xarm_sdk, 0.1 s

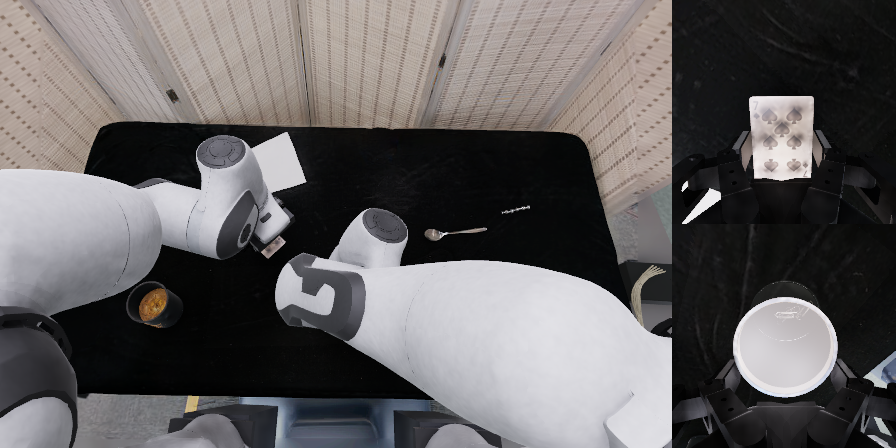R 287 30 84, -18 29 -94, -86 -51 0, 81. L 437 174 104, 0 1 -100, -74 67 0, 54. Camera 133 -9 861, 41 2 -91, 4 -100 -1
right.set_servo_cartesian([287.3, 29.8, 83.7, 179.9, 20.1, -59.1])
right.set_gripper_position(806)
left.set_servo_cartesian([436.6, 173.9, 103.7, 179.8, 0.3, -131.9])
left.set_gripper_position(540)

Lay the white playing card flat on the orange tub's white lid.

right.set_servo_cartesian([288.2, 30.0, 82.7, 180.0, 19.9, -59.2])
right.set_gripper_position(420)
left.set_servo_cartesian([436.6, 173.9, 103.6, 179.7, 0.3, -131.9])
left.set_gripper_position(536)
